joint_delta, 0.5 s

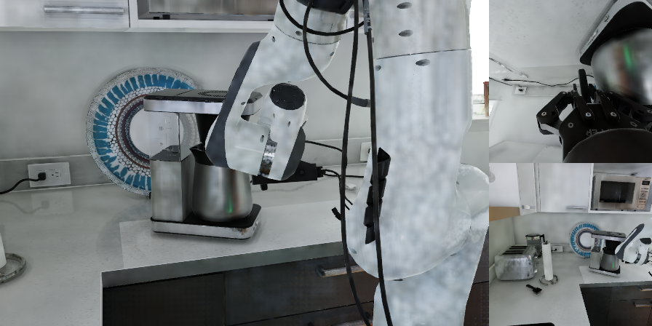R joints -5 7 -16 -145 37 205 -22, 526 -324 149, 58 -51 -64, 64 77 -3, 33. Camera -197 557 464, 65 -72 -25, -74 -67 0

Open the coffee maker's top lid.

R502506503492515503475500
